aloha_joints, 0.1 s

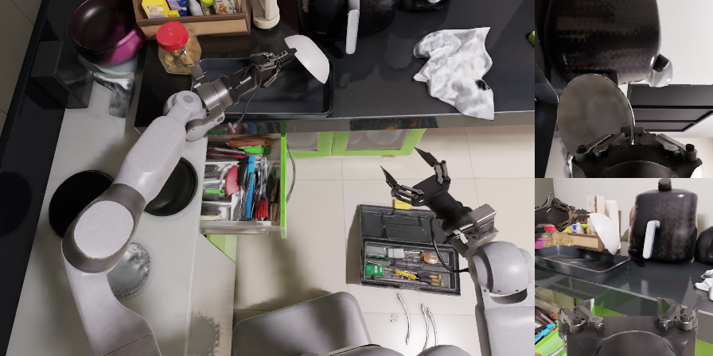R joints -97 65 73 134 36 -34 -25, 423 -340 192, 95 21 -25, 23 -97 3, 88. L joints 144 81 -82 -48 167 41 31, 707 -190 295, 26 -96 4, 1 5 100, 3. Camera 146 -37 1004, 37 -1 -93, -26 -96 -10
[2.509, 1.422, -1.424, -0.840, 2.908, 0.724, 0.548, 0.03, -1.694, 1.129, 1.267, 2.347, 0.628, -0.591, -0.434, 1.00]

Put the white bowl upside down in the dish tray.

[2.524, 1.432, -1.416, -0.825, 2.908, 0.725, 0.560, 0.00, -1.694, 1.129, 1.267, 2.347, 0.628, -0.591, -0.434, 1.00]
